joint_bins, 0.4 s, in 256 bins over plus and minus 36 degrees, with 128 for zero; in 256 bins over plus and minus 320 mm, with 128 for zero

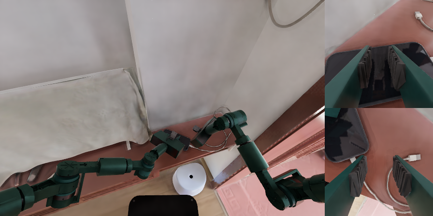R joints -84 92 85 -95 0 84 -27, 453 -194 56, 29 12 -95, 71 -69 13, 36. L joints 51 106 2 -32 17 35 -92, 468 -80 37, 64 -44 -63, -57 -82 -1, 23. Torso joints 41. Base. Camera 63 -3 832, 61 0 -79, -1 -100 -1

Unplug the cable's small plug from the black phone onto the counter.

144 128 121 145 129 147 113 113 128 128 128 128 128 128 128 68 128 128 128 128
